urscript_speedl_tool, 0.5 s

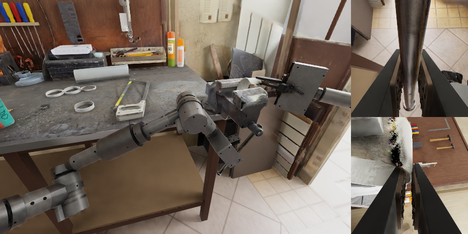R 290 194 561, -86 -8 50, 12 -99 5, 5. L 199 419 412, 58 80 16, 24 1 -97, 11. Base. Head 0 31. Camera 342, 0 53 85, 100 0 0

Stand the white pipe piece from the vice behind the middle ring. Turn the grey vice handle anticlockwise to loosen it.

speedl(in_tool([0.001, 0.001, 0.000, 0.00, 0.00, 0.00]), a=5) # right
rq_move(255) # right
speedl(in_tool([0.028, -0.001, 0.042, 0.02, 0.39, 0.00]), a=5) # left
rq_move(255) # left
set_base([0.000, 0.000, 0.000])
set_head([0.00, 0.00])
